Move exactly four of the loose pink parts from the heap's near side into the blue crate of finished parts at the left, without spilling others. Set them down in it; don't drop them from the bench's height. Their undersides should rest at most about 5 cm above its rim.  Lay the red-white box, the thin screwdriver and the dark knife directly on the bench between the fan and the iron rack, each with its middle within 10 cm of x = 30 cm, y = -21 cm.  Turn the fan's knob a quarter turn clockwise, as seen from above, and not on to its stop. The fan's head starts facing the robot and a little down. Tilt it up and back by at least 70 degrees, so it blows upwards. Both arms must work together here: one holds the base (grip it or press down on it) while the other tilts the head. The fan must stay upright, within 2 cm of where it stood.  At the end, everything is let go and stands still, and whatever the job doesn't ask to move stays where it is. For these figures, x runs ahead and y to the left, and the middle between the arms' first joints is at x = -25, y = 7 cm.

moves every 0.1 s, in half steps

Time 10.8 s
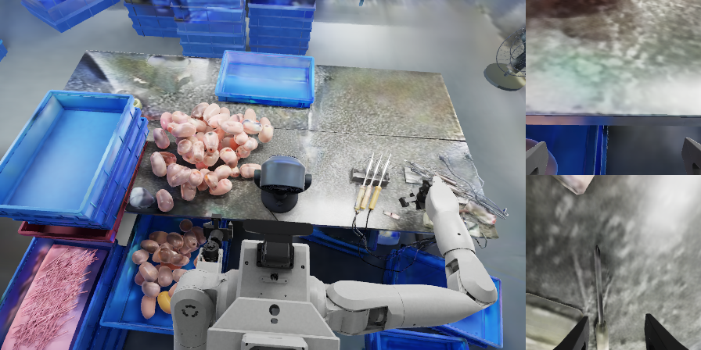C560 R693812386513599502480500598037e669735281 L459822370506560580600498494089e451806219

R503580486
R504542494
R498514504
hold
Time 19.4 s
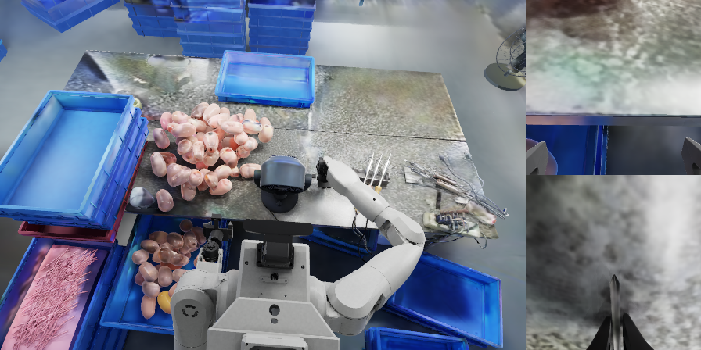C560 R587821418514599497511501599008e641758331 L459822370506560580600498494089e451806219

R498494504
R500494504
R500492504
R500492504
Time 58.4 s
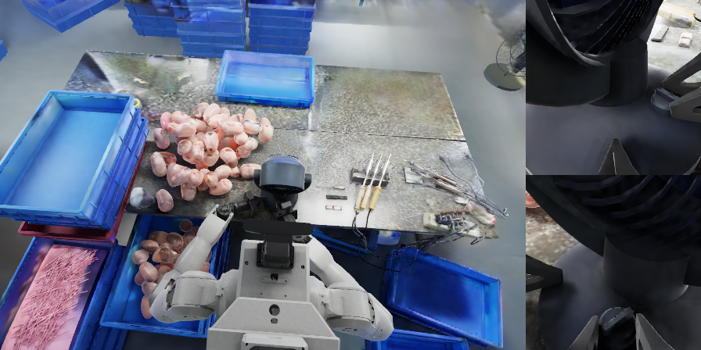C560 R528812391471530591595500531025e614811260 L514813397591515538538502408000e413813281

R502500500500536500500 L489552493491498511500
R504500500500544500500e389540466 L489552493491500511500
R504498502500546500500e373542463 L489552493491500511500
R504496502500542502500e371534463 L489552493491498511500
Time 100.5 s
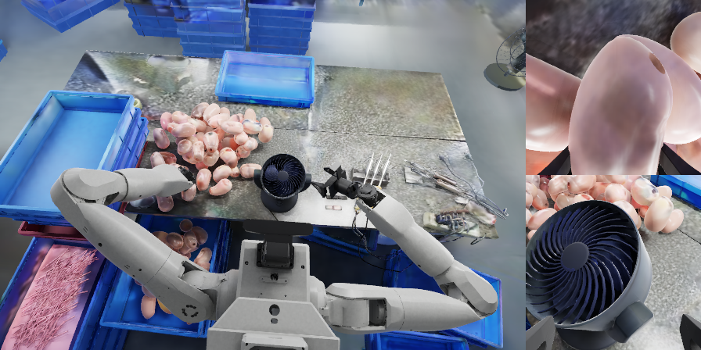C560 R563745392434543562568499573083e670737278 L412796413472586543435450558050e380670332

L522414420496490498490e501426434
L515430397494484500490e507424433
L505460369488478501490e508434441
L506486355484478499490e506450447
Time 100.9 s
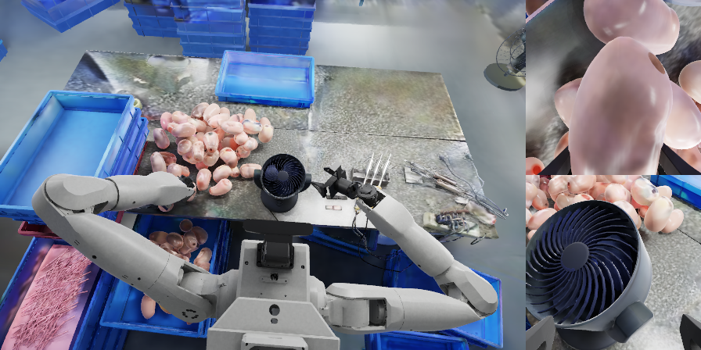C560 R563745392434543562568499573083e670737278 L414789390469590531427457553050e379661321

L502504365486480499490
L499514380490480499490
L500526384490478497490
L502534384488480495490e487506481
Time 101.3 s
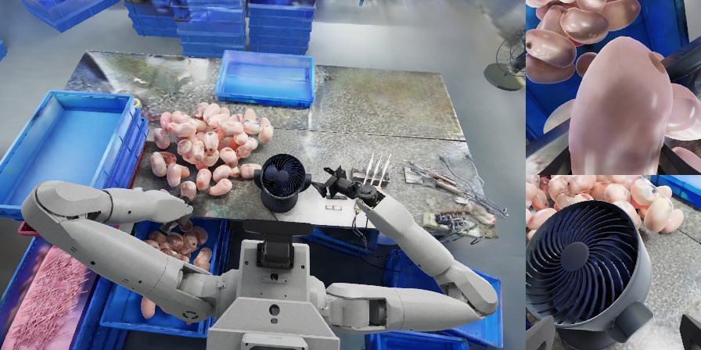C560 R563745392434543562568499573083e670737278 L412795362467593514418464544049e377659315

L502546382488480495490e481518489
L500550384490480495490
L502562386490480495490
L504570385487480493490
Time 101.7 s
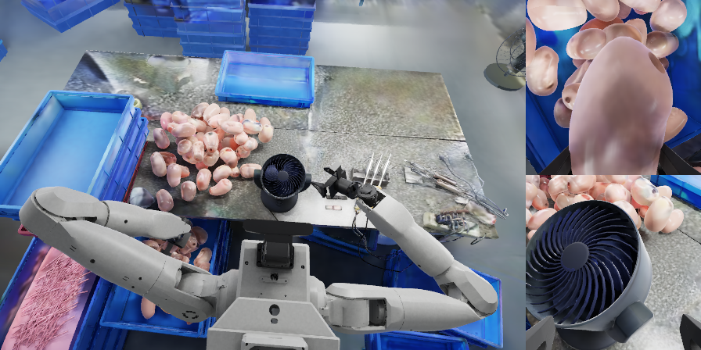C560 R563745392434543562568499573083e670737278 L411807338469595502411470534049e372665314

L502580388487482493490
L502582392489482493490
L501590398489482493490
L503596396489482491490
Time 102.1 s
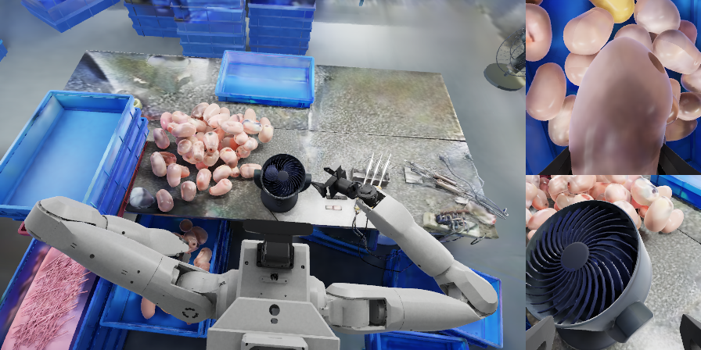C560 R563745392434543562568499573083e670737278 L412824316475596490406478525049e364682313

L501600402491482493490
L499602402492482495490
L501606402489482493490
L499614402491482493490e456634393
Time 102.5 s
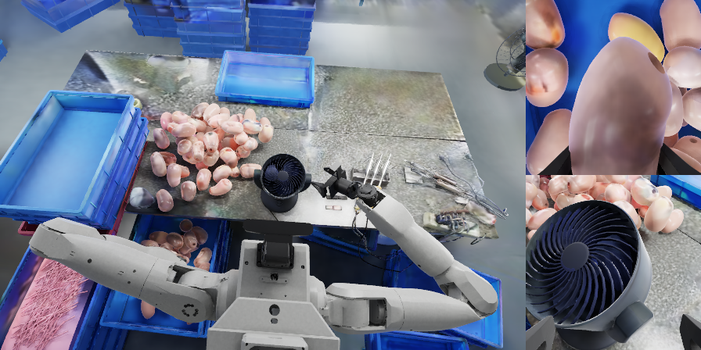C560 R563745392434543562568499573083e670737278 L410842299480596483403483516049e356703304

L497630406491484493490e462648364
L498648412493484492490e473662344
L499666428496488494490e488680330
L497686434498490494490e504692325
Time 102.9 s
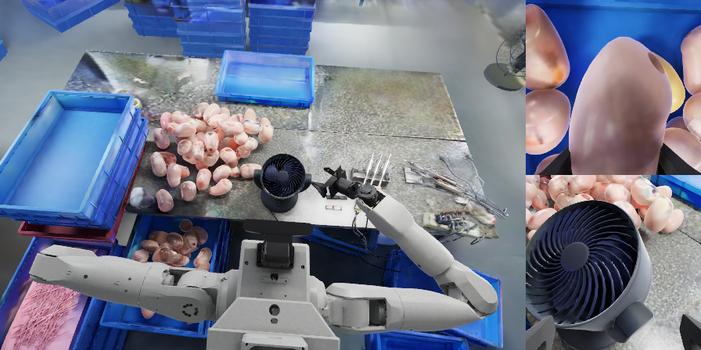C560 R563745392434543562568499573083e670737278 L408857288483596478402485511049e352719289

L500682444498492496490e514686339
L503678452498494496490e525678352
L505654464498496496490e529654376
L512634475e531634398
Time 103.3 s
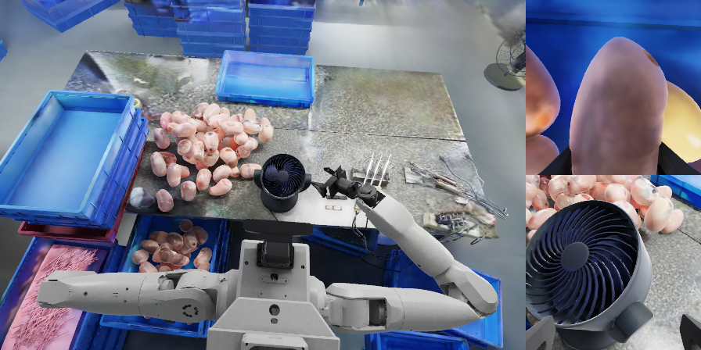C560 R563745392434543562568499573083e670737278 L407874282484596476401486509049e353735275

L513608489e528608422
L514578503e524580446
L511546511e516550471
L507520514
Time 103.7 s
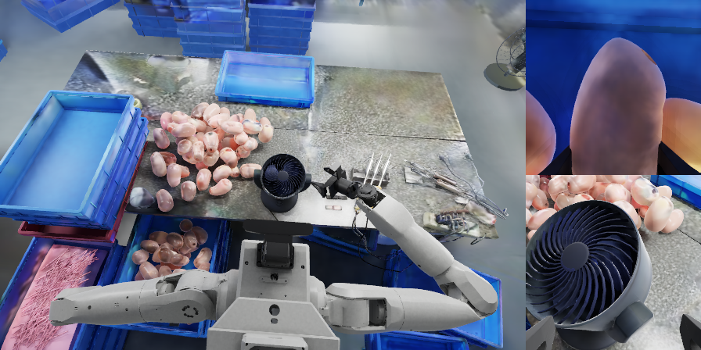C560 R563745392434543562568499573083e670737278 L408886280484596475401486510049e357748265

L507512518
L507508518
L507508518504496498490
L507508518504496498490
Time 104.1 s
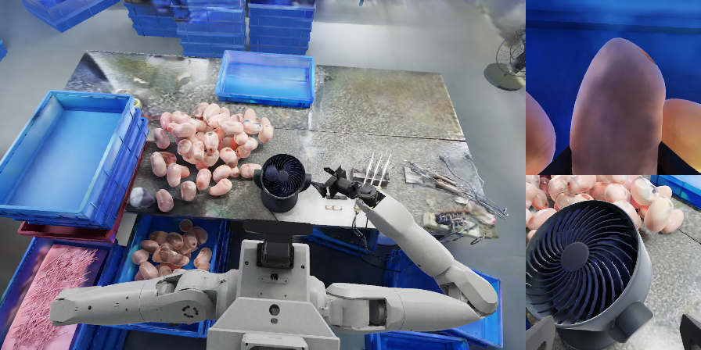C560 R563745392434543562568499573083e670737278 L408886280484595475401486510049e357748265

L507506518504498498490
L507506518504498498490
L505506518506498498490
L505506518506498498490
L507506518506498496521
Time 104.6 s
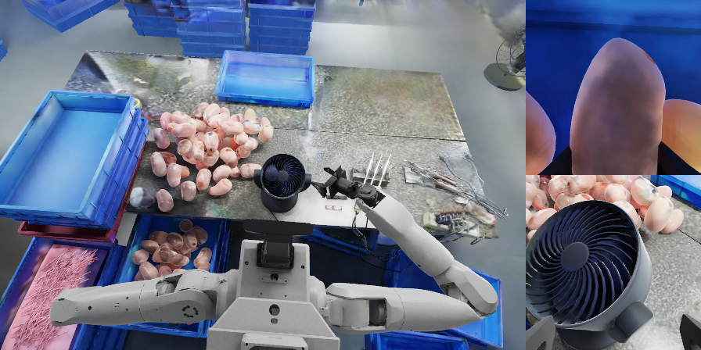C560 R563745392434543562568499573083e670737278 L408886280484595475402486509049e357748265

L507506518504498496521
L505506518504498498519
L503502516
L501500510
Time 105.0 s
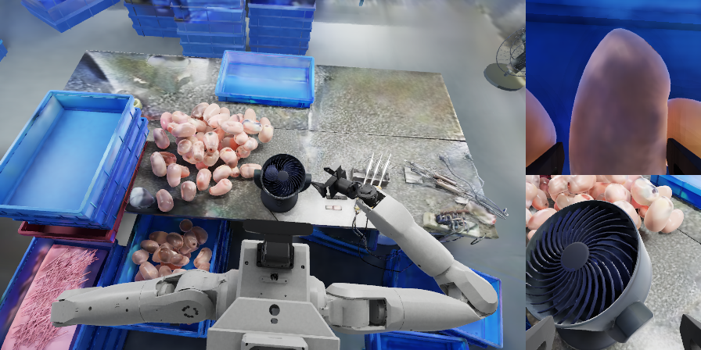C560 R563745392434543562568499573083e670737278 L408888280485596476401486508067e357749265

L501500510
L501500508
L503474514
L507448520
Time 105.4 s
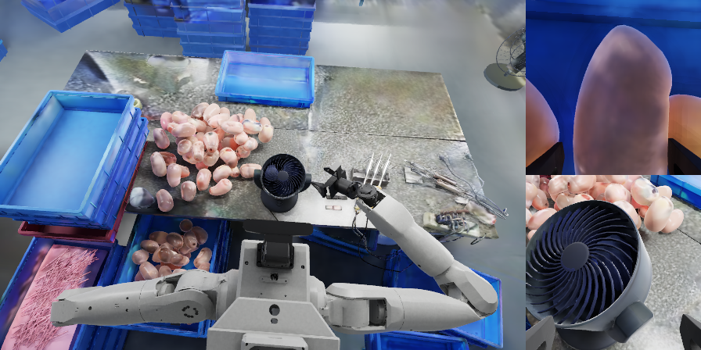C560 R563745392434543562568499573083e670737278 L410885282485596476401487508068e357747266

L510410533504500500500
L505388538502500500500
L501372546502498500500
L502362556502498500500e486356613
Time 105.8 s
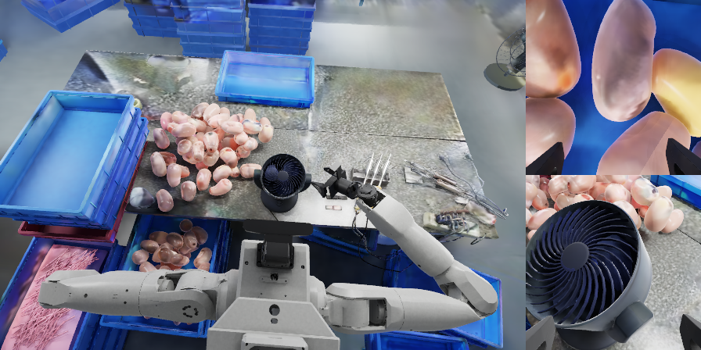C560 R563745392434543562568499573083e670737278 L412868290488597479401489505068e353732278

L499368568506496502505e496354613
L499386564506496502505e503372596
L499390572508496499500e511368593
L496408560506498500500e513386575
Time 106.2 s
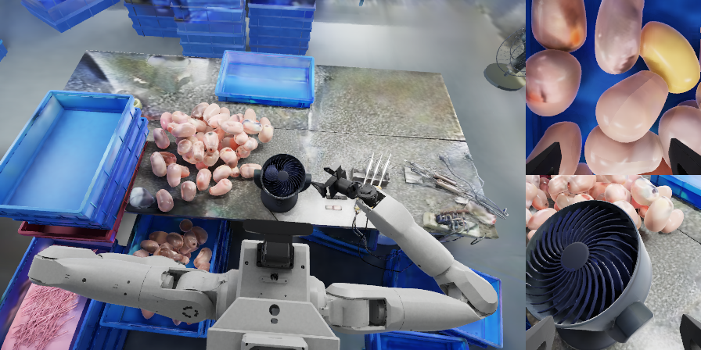C560 R563745392434543562568499573083e670737278 L413852300490598481401490501071e353714291

L495408565506496500500e521382569
L494426555506496502500e520404551
L492424561508496501500e525400542
L493442545506498502500
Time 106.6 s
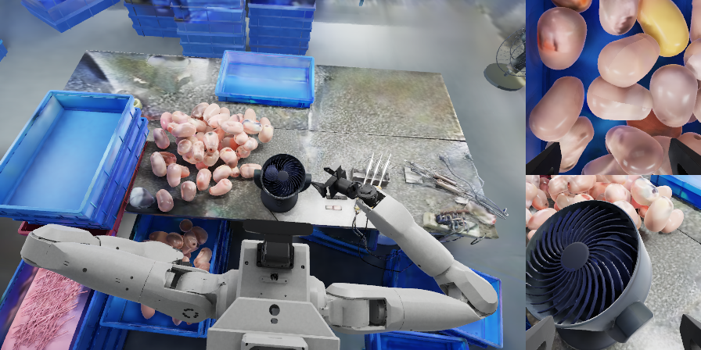C560 R563745392434543562568499573083e670737278 L414837311492599486400491497071e356697300

L494432555506496502506
L495450540504496502506
L496430558506496500500
L498412582510494499500
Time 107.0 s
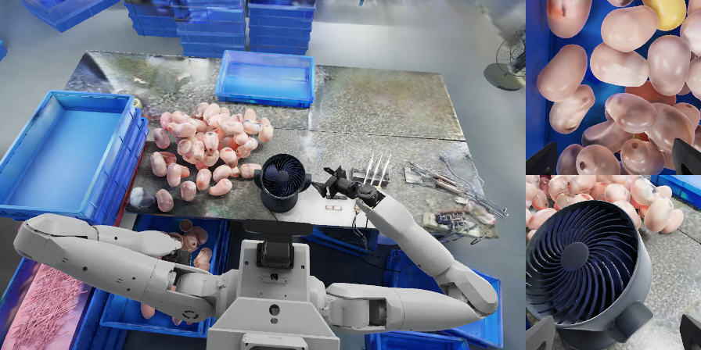C560 R563745392434543562568499573083e670737278 L414826321494599489401493492076e361683303

L497394600510490499500
L495394621514494501505
L496404615512492501505
L496418615512490501500
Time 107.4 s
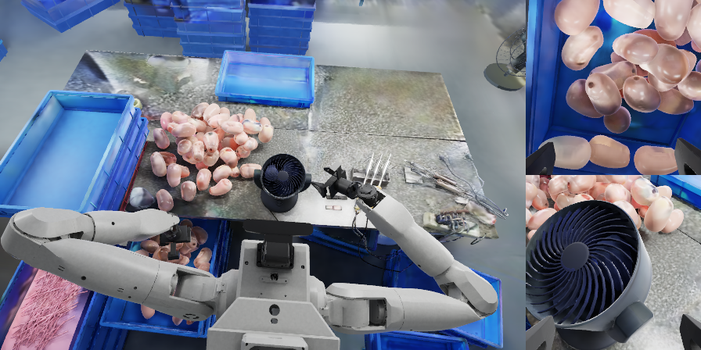C560 R563745392434543562568499573083e670737278 L416806344496600498401496486079e367667301

L496424617512490501500
L497434621510492501500
L499442622510492499500
L499454626510490501500
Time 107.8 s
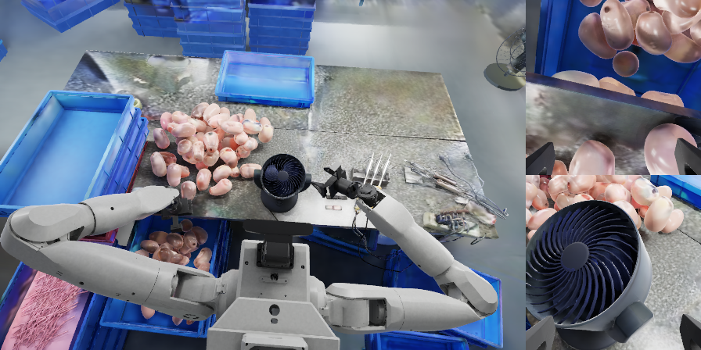C560 R563745392434543562568499573083e670737278 L417791371497600508402498479080e369664303

L501464622508490501500
L502480612504490500500
L497490602504492500500
L493502577502494502500
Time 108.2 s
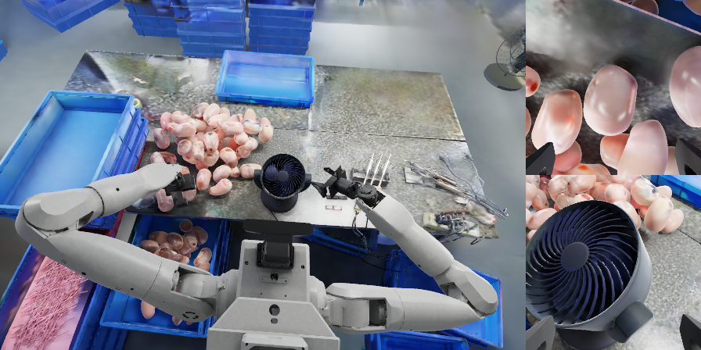C560 R563745392434543562568499573083e670737278 L419784395497599515404502474080e371667313

L494508555
L496510524
L496510502
L495508492
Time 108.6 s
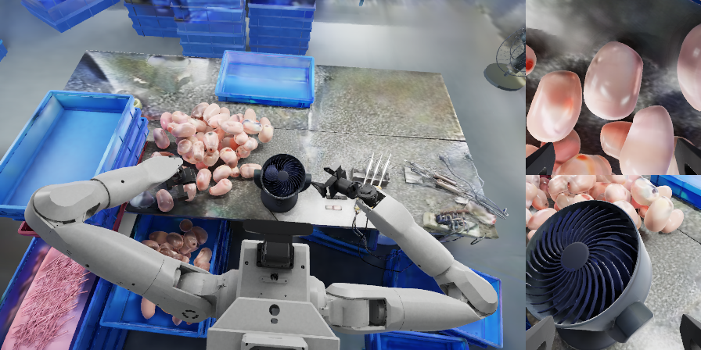C560 R563745392434543562568499573083e670737278 L418784401496599515404501473080e373667318

L495506492
L495506492
L496506494
L498504496
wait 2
L498528498500508500500
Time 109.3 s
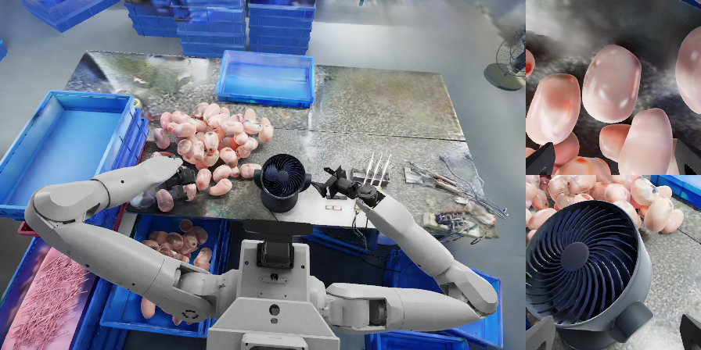C560 R563745392434543562568499573083e670737278 L418785400496599515404500473080e373668319

L498556498500518500500
L496588496500520500500
L495576492498512498500
L496576496498510498500
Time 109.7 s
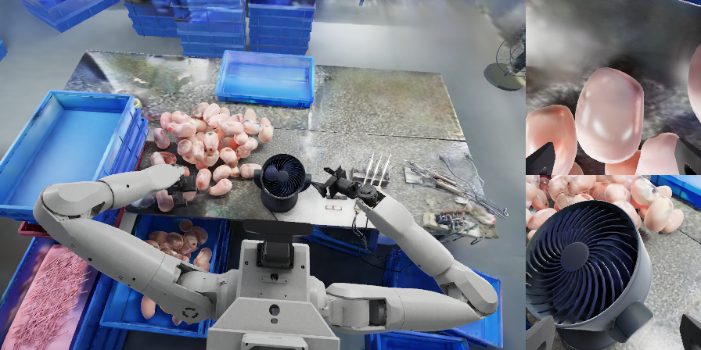C560 R563745392434543562568499573083e670737278 L417799399498599514401500485080e372675323

L498556502500510500500
L497556510500506502500
L498566504
L498564504
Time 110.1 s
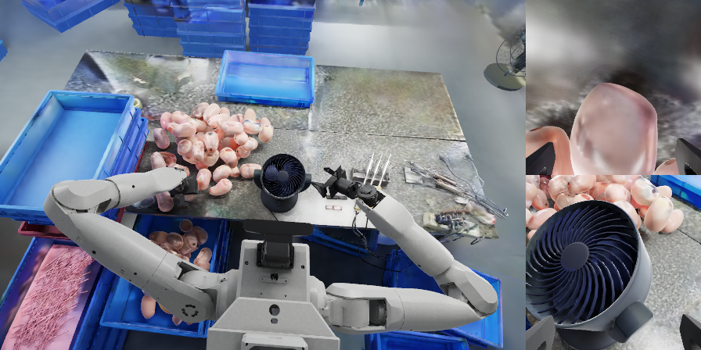C560 R563745392434543562568499573083e670737278 L417810401499599514401500488080e372681328

L496556502
L498530502500500500460
L500510504502500500460
L500498506502502500460
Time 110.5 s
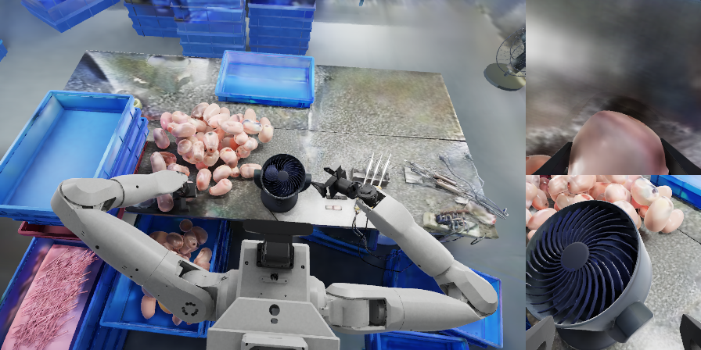C560 R563745392434543562568499573083e670737278 L417816400499599513401501488055e373684332

L498498504502500502460
L498498504502500500460
L498498504502500500460
L500498504
L500498504
L500498504
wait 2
L502472500
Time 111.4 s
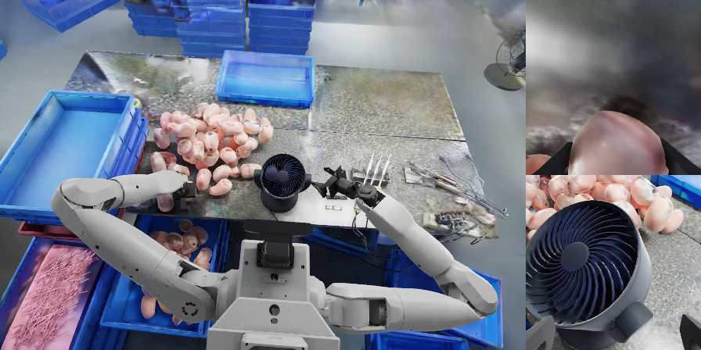C560 R563745392434543562568499573083e670737278 L417815401499599514401500488055e373683331

L504446496
L507402491
L513392491
L509406489e494454450
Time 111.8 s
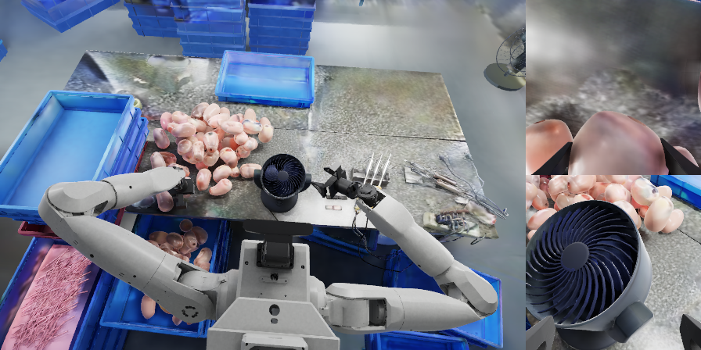C560 R563745392434543562568499573083e670737278 L417802399498599514401500488055e371677324

L510418475498502500490e492458446
L508438471
L510448465498502498490
L508460465
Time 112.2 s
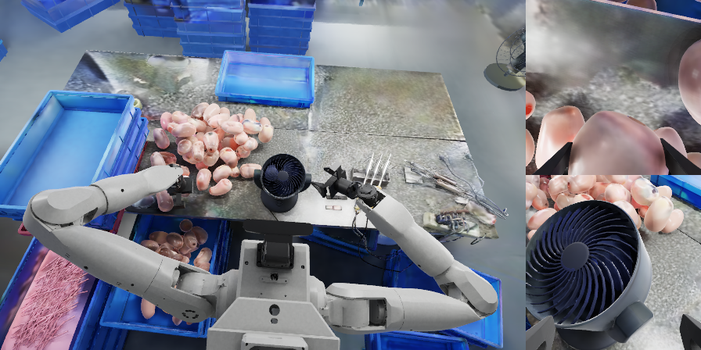C560 R563745392434543562568499573083e670737278 L418791393498599513401500489054e370671315

L504474440494504498490
L506490447494504498490
L508498421492506497490
L506512391490506497490
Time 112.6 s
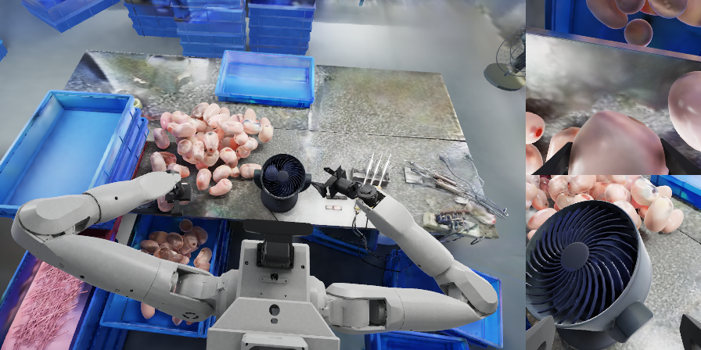C560 R563745392434543562568499573083e670737278 L418789381499600508400500491054e368668307

L502522358488508499490
L511532351488508497490
L514538357488508497490
L511544369490508499490
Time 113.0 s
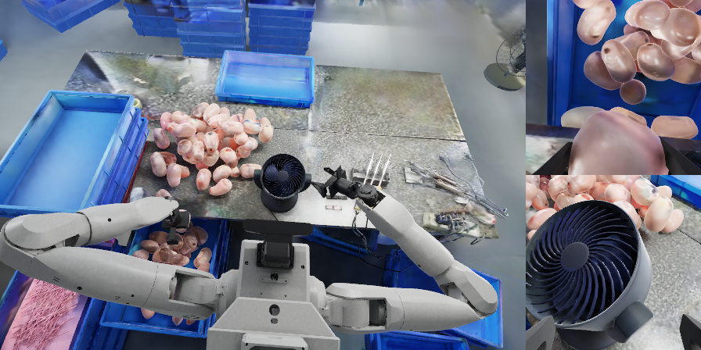C560 R563745392434543562568499573083e670737278 L418798351500600499400500496054e366667297

L505550375490506499490
L503560375490504499490
L503568373488504499490e486528497
L507576375490506499490e478546506
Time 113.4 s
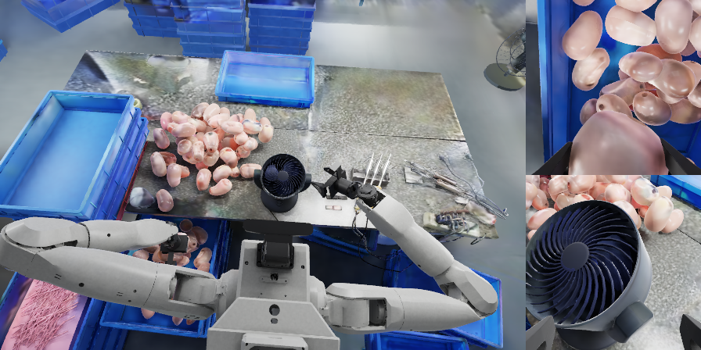C560 R563745392434543562568499573083e670737278 L417810329499600495400499499054e364669294

L511582375488504497490
L509588373488504497490
L507590375488504497490
L507594379488502497490
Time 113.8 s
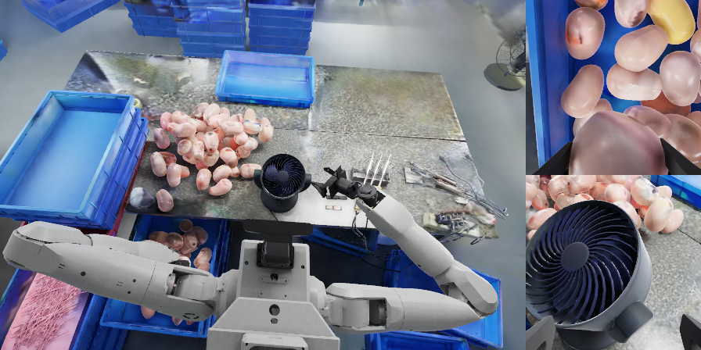C560 R563745392434543562568499573083e670737278 L417827307499599490400500503054e359683295

L507598379488500497490
L506610391490500499490
L508606409490500499490
L509580435492500499490e482598471
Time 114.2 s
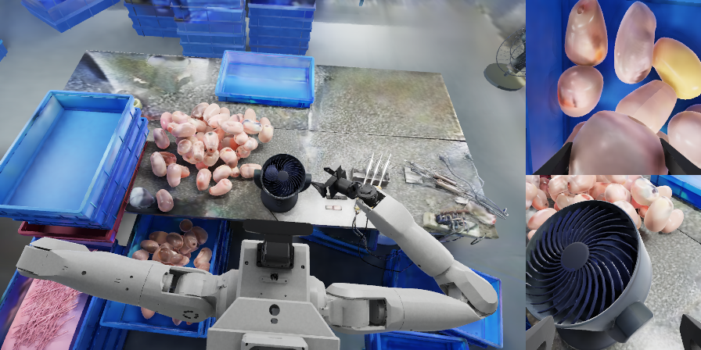C560 R563745392434543562568499573083e670737278 L417846290499599485400499504054e353704291

L510582449e487596465
L507564459
L503572458
L504556468
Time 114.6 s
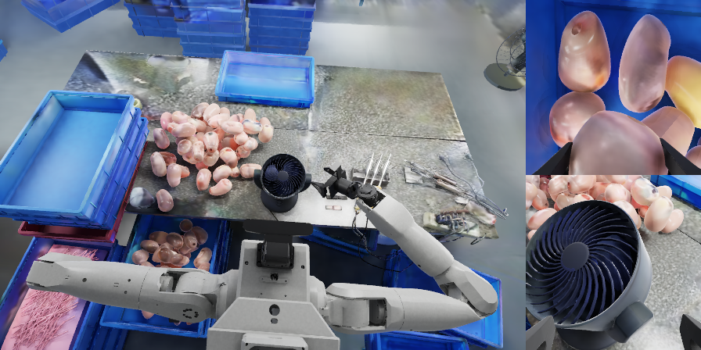C560 R563745392434543562568499573083e670737278 L417859285499599485400500504054e352719285

L506558475
L506562477
L505552484
L509538485
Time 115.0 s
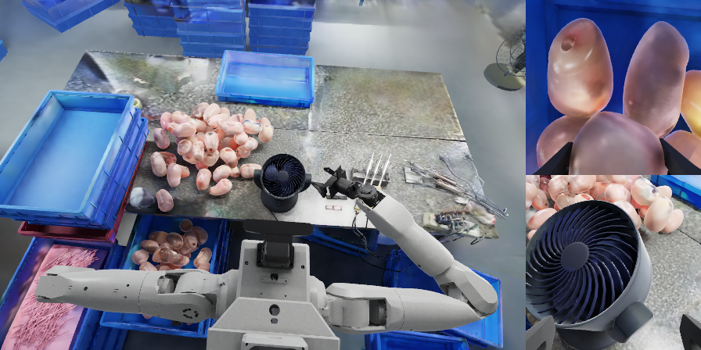C560 R563745392434543562568499573083e670737278 L418869282499599484400500504054e352730278

L505526492
L501524492
L500522494
L500520498
